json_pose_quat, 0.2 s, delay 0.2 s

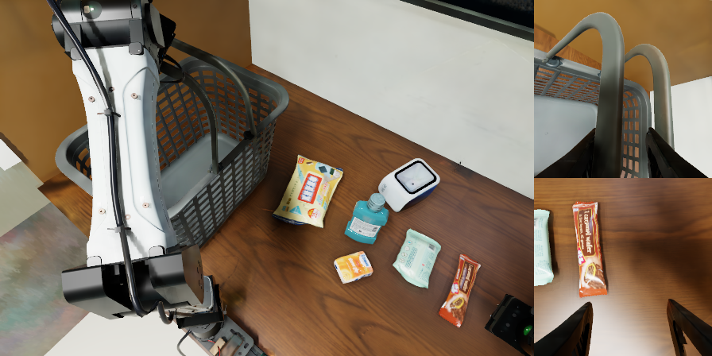R 329 -195 130, 51 -1 -86, -2 -100 0, 56. L 209 519 428, 42 69 -59, 77 7 63, 36. Camera -38 61 727, 46 37 -80, 63 -78 0
{"right": {"position": [0.329, -0.195, 0.130], "rotation": [0.005, 0.964, -0.010, 0.264], "gripper": 0.056}, "left": {"position": [0.209, 0.519, 0.428], "rotation": [0.028, -0.509, -0.731, -0.454], "gripper": 0.036}}

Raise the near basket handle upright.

{"right": {"position": [0.328, -0.195, 0.130], "rotation": [0.005, 0.964, -0.010, 0.265]}, "left": {"position": [0.212, 0.520, 0.425], "rotation": [0.030, -0.513, -0.729, -0.452]}}
